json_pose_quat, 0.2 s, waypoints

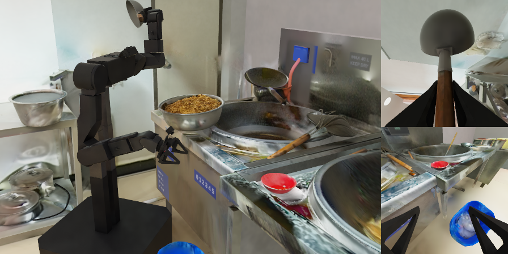R 445 -217 109, 93 3 -37, 3 -100 -2, 99. L -211 708 622, -94 35 -4, 10 15 -98, 29. Camera 1003 -1597 789, -33 88 -34, 94 35 0
{"right": {"position": [0.445, -0.217, 0.109], "rotation": [0.017, -0.826, -0.005, -0.563], "gripper": 0.099}, "left": {"position": [-0.211, 0.708, 0.622], "rotation": [0.601, -0.554, -0.464, 0.341], "gripper": 0.029}}

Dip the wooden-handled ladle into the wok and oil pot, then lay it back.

{"left": {"position": [-0.182, 0.727, 0.637], "rotation": [0.627, -0.573, -0.430, 0.305], "gripper": 0.000}}
